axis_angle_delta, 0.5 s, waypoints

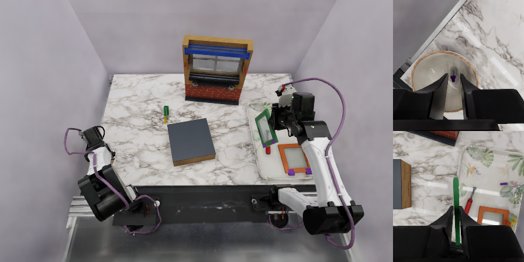R 286 -277 236, 74 15 -66, 20 -98 -1, 10. L 209 470 38, 33 45 -83, 72 -68 -8, 23. Camera -167 47 949, 50 -1 -87, -2 -100 0

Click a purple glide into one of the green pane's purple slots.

right position: 0.0 0.0 0.0; rotation: 0.06 -0.93 0.36 0.1; gripper: 0.0
left position: -0.3 0.0 -0.5; rotation: -0.32 0.27 0.91 0.9; gripper: 1.9
